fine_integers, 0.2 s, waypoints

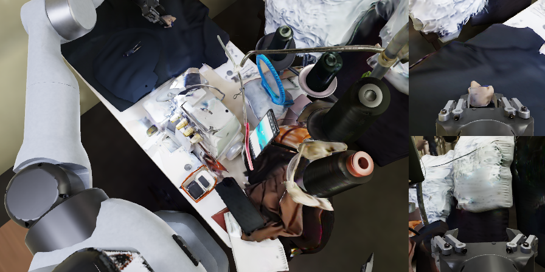R 413 -319 241, 91 29 -29, 30 -96 -3, 90. L 543 644 57, 42 -31 -86, -60 -80 -1, 42. Camera 138 -16 973, 22 25 -94, 75 -67 0
41322,-31872,24061,-23527,-3303,-17344,8980,54293,64438,5665,27302,-9117,7610,4238

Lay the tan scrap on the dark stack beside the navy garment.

41322,-31872,24061,-23527,-3303,-17344,8980,54303,64320,5554,27299,-9117,7607,6296
